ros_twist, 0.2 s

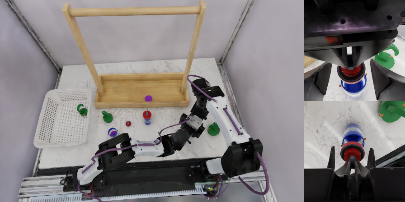R 248 -273 159, 19 -17 -97, -61 -79 2, 7. L 246 -271 136, 74 -67 -6, -68 -74 -2, 68. Camera -105 -36 965, 50 -2 -87, -6 -100 -1

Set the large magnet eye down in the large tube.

right_twist: {linear: {x: 0.000, y: 0.000, z: 0.000}, angular: {x: 0.00, y: 0.00, z: 0.00}}
right_gripper: {position: 0.000}
left_twist: {linear: {x: 0.000, y: 0.001, z: 0.002}, angular: {x: 0.00, y: 0.00, z: 0.00}}
left_gripper: {position: 0.068}
